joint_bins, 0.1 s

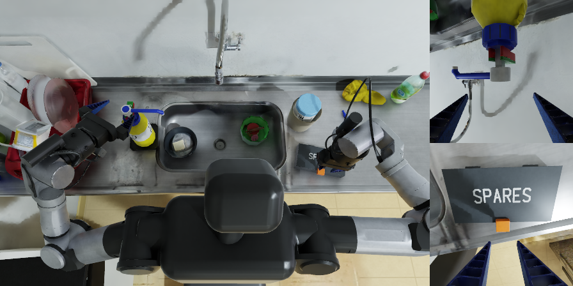R joints 14 -98 -26 -126 -100 89 -44, 228 -379 218, 0 0 -100, -22 -98 0, 41. L joints 6 58 55 -127 100 73 -77, 380 331 411, 77 -44 -45, 50 87 0, 102. Camera -18 29 1218, 33 0 -94, -1 -100 0

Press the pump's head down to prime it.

128 128 128 128 128 128 128 103 128 128 128 128 128 128 128 155
